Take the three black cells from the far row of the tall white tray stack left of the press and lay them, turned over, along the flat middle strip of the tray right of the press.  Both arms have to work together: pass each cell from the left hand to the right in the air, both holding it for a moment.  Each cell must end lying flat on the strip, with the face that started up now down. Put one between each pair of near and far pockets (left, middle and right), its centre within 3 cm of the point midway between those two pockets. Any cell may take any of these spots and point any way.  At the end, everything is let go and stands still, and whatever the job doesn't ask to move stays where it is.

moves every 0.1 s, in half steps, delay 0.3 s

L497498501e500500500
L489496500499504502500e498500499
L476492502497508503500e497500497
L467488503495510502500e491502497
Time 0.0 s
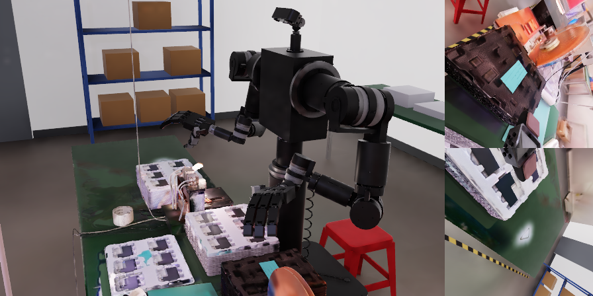C520 R452685793412536469466500594117e552678833 L534685569412537470467500595122e632679601

L456482505495512502500e487502495
L446478508494514504500e484502496
L438476512493518506500e485502495
L431474513492522505500e484502492
L425470517490524505500e483502489
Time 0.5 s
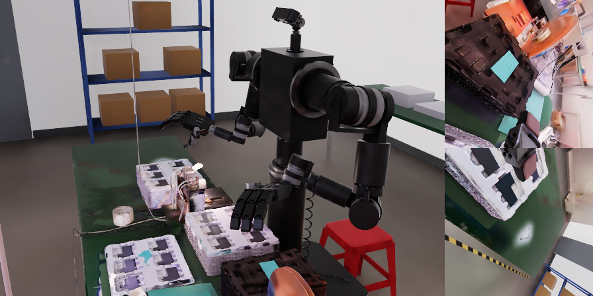C520 R452685793412536469466500594117e552678833 L525682570409534477477503597122e630680600

L422470522490526505500e478502490
L417470529490528505500e478502490
L415470535490530505500e474502489
L415470539490532505500e475500487
L418472544489534502500e473500488
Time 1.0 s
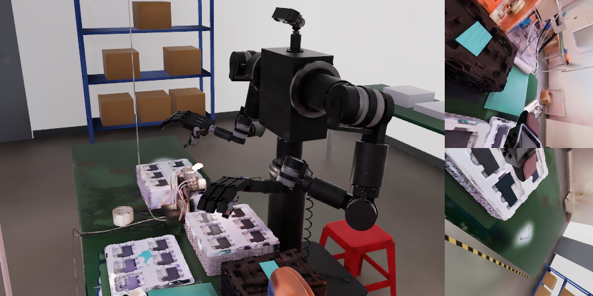C520 R452685793412536469466500594117e552678833 L504674576404528497500511599122e625680598

L419476551489536500500e473500488
L423480555489536500500e469500486
L427482559490536498500e467498486
L432488563489538496500e467498486
L440494565489538494500e467496486
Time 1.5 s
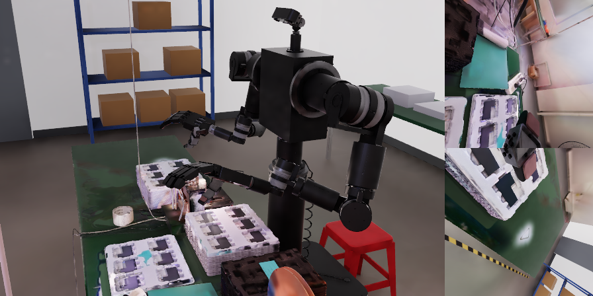C520 R452685793412536469466500594117e552678833 L481667590408527527533521592122e618680595

L449500564490538492500e467496486
L455504565490538492500e467496486
L464510564489538490500e465494485
L474516561490538488500e466494483
L482520555492536486500e466492483
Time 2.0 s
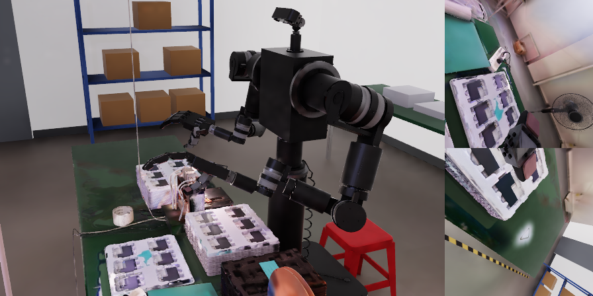C520 R452685793412536469466500594117e552678833 L464666609426536557567526570122e609679591

L490524552489534483500e467492486
L500526547492534482500e467492486
L505530538489534483500e469490485
L514530533492532480500e469490486
L523532525490530479500e471490487
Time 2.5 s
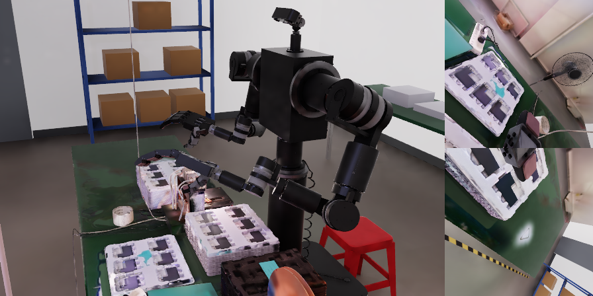C520 R452685793412536469466500594117e552678833 L459672626457550575590519539122e600678586

L527532518490528479500e471488485
L532530512490526479500e471488485
L537528505490526479500e471488487
L539526499491524478500e473488488
L540524495490522479500e473488488
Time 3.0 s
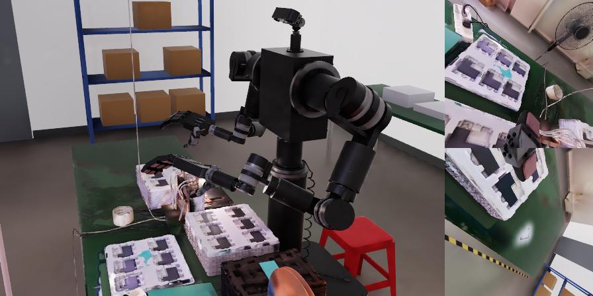C520 R452685793412536469466500594117e552678833 L466682634493562578600501508122e592675583

L539520491492520480500e476488489
L541518487492518480500e478488490
L540516485492516482500e480490491
L538512484491514484500e482490491
L534510483493514485500e484490492
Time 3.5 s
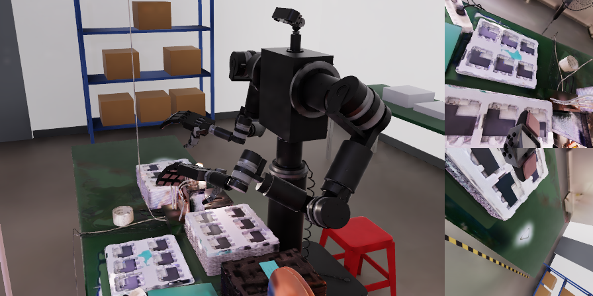C520 R452685793412536469466500594117e552678833 L478689634524567570597479486122e585672579

L532508482495512485500e484490492
L533504484494510487500e491494495
L500500500500500500500
L500500500
L494502498
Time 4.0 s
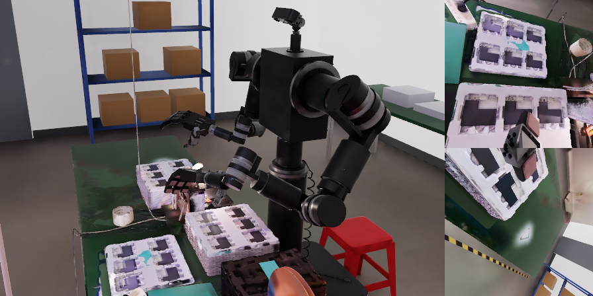C520 R452685793412536469466500594117e552678833 L482692629537568564593469479122e580669578

hold
hold
hold
R498500499e500500500
R489498496501496503500e497500503
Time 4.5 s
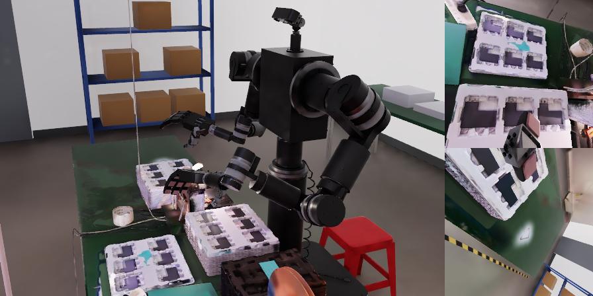C520 R452685793412536469466500594117e552678833 L482692629538567564593468479122e579669577

R478494490501492503500e495500507
R471492487501490503500e493498508
R461490484502486505500e490498511
R454490479504482506500e488498515
R451488476502480505500e488498517
R448488473502478505500e485496518
R445488469504474506500e482496521
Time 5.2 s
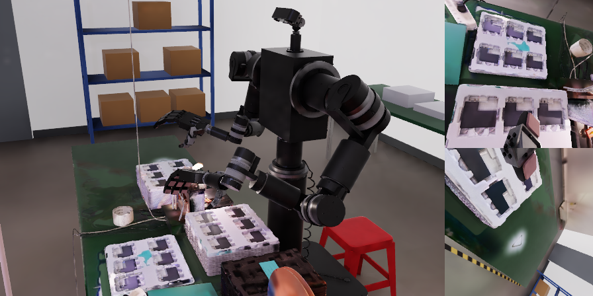C520 R444683789415534460456497590117e550678835 L482692629538567564593468479122e579669577

R446488467504472506500e481494523
R447488466503472503500e479494522
R450490463504470501500e479494522
R454490462503468503500e478492524
R460492464504466501500e478490526
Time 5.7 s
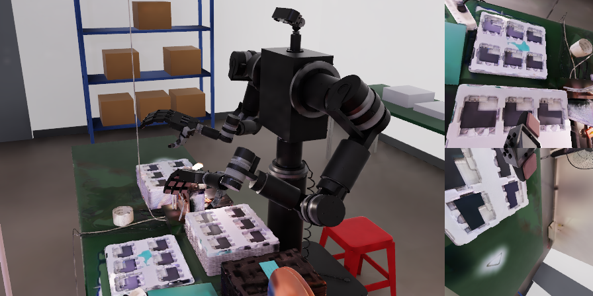C520 R430680780426531440435492576117e546676841 L482692629537567564593468479122e579669577

R466494466504466499500e477490528
R472494471503466497500e475488527
R480496473503466497500e477488528
R485496477503466497500e475488527
R492496480507466494500e476486525
